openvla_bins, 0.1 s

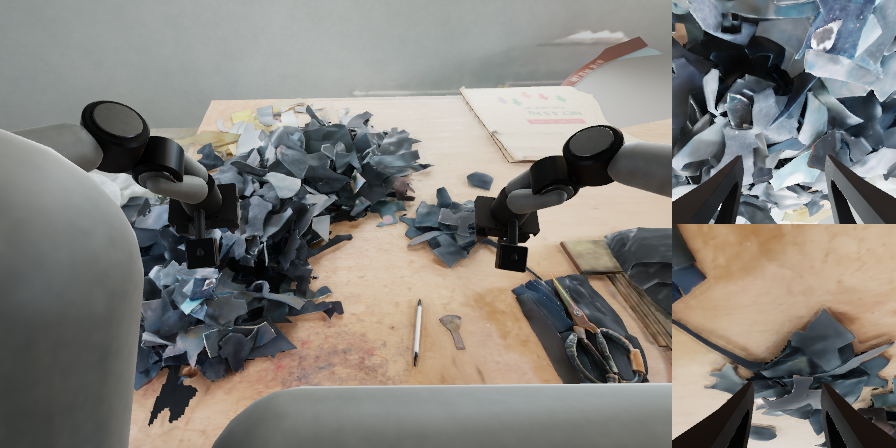R 303 29 656, 4 53 85, -98 -14 14, 40. L -214 10 598, -7 48 87, -98 11 -15, 52. Base. Camera 628, 0 -70 -72

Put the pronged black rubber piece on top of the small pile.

128 129 126 128 128 128 118 128 128 128 128 128 128 151 128 128 128
